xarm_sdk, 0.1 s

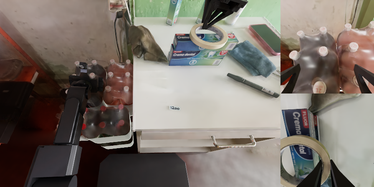R 596 -183 121, 2 21 -98, 100 -4 1, 14. L 609 272 -172, 84 9 -53, 1 -99 -15, 99. Base. Camera 218 25 341, 51 -1 -86, -1 -100 1
right.set_servo_cartesian([595.5, -183.3, 120.5, 179.4, -11.9, 87.6])
right.set_gripper_position(123)
left.set_servo_cartesian([609.3, 272.4, -171.6, -164.7, -56.4, -12.3])
left.set_gripper_position(842)
base.move(0.0, 0.0, 0.0)

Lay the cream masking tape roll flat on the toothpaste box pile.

right.set_servo_cartesian([595.6, -183.3, 120.6, 179.4, -11.9, 87.6])
right.set_gripper_position(376)
left.set_servo_cartesian([609.2, 272.4, -171.7, -164.7, -56.2, -12.2])
left.set_gripper_position(841)
